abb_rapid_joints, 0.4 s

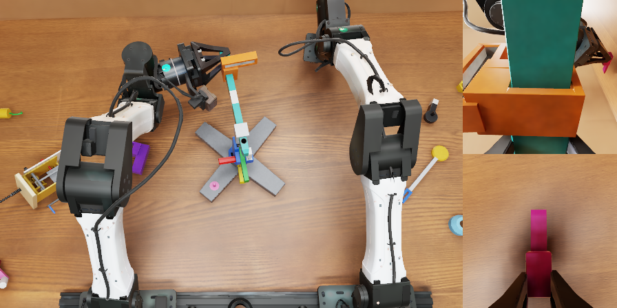R joints 5 147 126 -41 7 13, 610 -211 44, 50 -7 -87, -13 -99 0, 17. L joints -6 127 74 53 64 94, 501 40 193, 33 -94 1, 5 1 -100, 30. Camera 21 36 913, 34 -1 -94, -2 -100 0
T_ROB_R: MoveAbsJ [5.5,147.3,125.9,-41.1,6.7,13.3], vmax, fine, tool0;
T_ROB_R: g_MoveTo 17.0;
T_ROB_L: MoveAbsJ [-6.3,127.0,73.8,52.9,64.1,94.0], vmax, fine, tool0;
T_ROB_L: g_MoveTo 29.9;

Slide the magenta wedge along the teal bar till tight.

T_ROB_R: g_MoveTo 0.0;
T_ROB_L: MoveAbsJ [-6.3,127.0,73.6,52.9,64.2,94.1], vmax, fine, tool0;
T_ROB_L: g_MoveTo 0.0;
